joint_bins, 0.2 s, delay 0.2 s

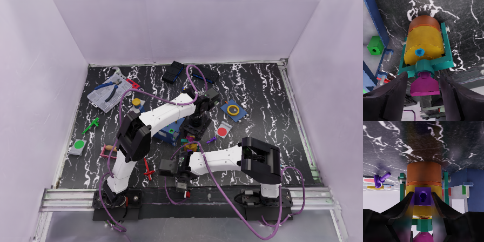R joints 80 109 68 -48 30 -92, 175 7 56, 50 -7 -86, 15 99 1, 22. L joints -52 121 110 -77 -1 -21, 228 -1 115, 2 -1 -100, -51 -86 0, 43. Camera -178 29 962, 50 1 -87, -1 -100 -1

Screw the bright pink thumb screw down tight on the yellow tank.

128 128 128 128 128 128 0 131 116 111 133 129 52 127
